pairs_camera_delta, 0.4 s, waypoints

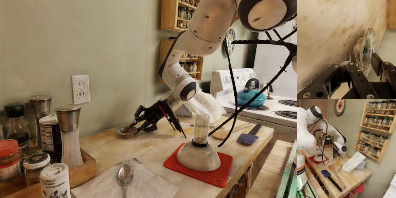R -64 130 789, -81 57 -14, -49 -79 -36, 32. Camera 336, 3 -97 -23

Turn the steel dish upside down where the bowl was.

position x=+2 y=-13 z=-5 rotation rx=-2.3 ry=-2.2 rz=+7.1 grip=-18
